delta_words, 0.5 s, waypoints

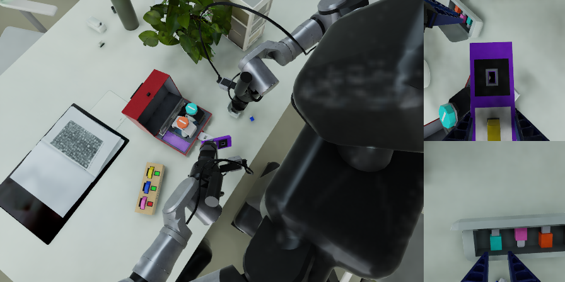R 111 870 396, -14 99 10, 54 -1 84, 21. L 1 793 207, 19 69 70, 7 70 -71, 40. Camera 918, 0 96 27, 100 0 0

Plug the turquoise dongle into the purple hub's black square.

R down 22 near 2 ccw 1 open 1 L right 0 close 40
